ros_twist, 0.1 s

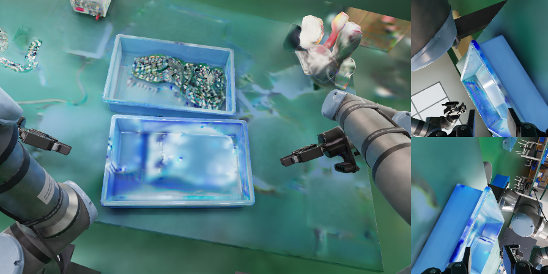R 377 -312 143, -42 82 -38, -47 16 87, 39. L 290 288 142, -8 -93 -35, 44 28 -85, 40. Camera 0 -14 884, 48 -7 -87, 14 -98 15

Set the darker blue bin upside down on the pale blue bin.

right_twist: {linear: {x: 0.003, y: 0.033, z: -0.100}, angular: {x: 0.19, y: 0.89, z: -0.86}}
right_gripper: {position: 0.039}
left_twist: {linear: {x: -0.022, y: -0.042, z: -0.105}, angular: {x: -0.47, y: 0.92, z: 0.87}}
left_gripper: {position: 0.040}
